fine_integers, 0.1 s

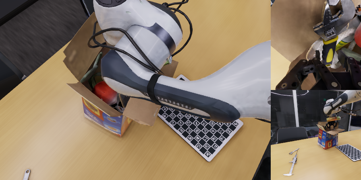R 741 -84 220, 10 -24 -97, 49 86 -16, 46. Camera 447 253 815, 33 -40 -86, -78 -63 0
74065,-8417,22016,7411,28744,-3082,4606

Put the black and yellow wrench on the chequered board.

74031,-8594,21591,7309,28606,-2887,471
